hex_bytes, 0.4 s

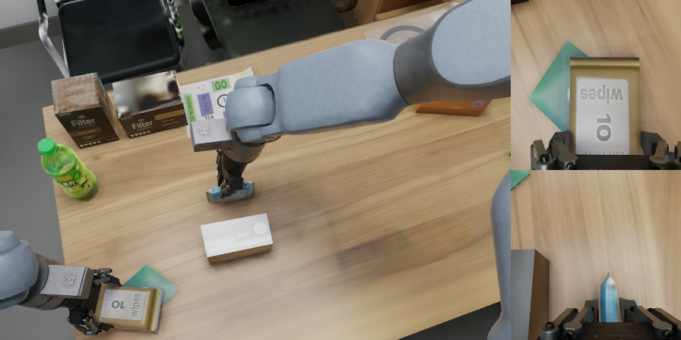R -70 852 360, -24 97 -5, -22 0 98, 22. L -267 881 131, 27 96 -2, -8 0 -100, 71. Camera 899, 0 90 43, 100 0 0

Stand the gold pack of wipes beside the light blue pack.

8937FB5BC8067FE807C6A8957BA63382784F73C6C3
